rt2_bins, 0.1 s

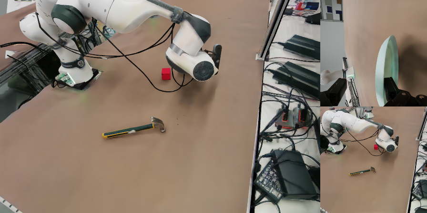R 644 232 149, -31 86 -40, 13 -38 -92, 63. Camera 851 -533 646, -34 57 -75, 91 41 -11

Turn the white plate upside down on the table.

0 130 123 120 120 125 128 0
